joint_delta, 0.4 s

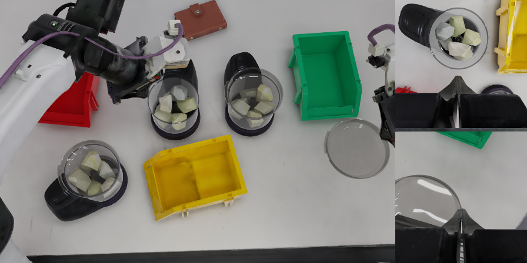R joints -5 75 66 -60 -12 -28, 266 -311 167, 39 16 -91, 41 -91 1, 3. L joints -22 103 89 -53 29 50, 352 106 155, 12 -57 -82, -98 -21 0, 0. Camera -1 13 868, 36 0 -93, -1 -100 0

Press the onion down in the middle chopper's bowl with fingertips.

R500500500500500500497 L412615650389345460500
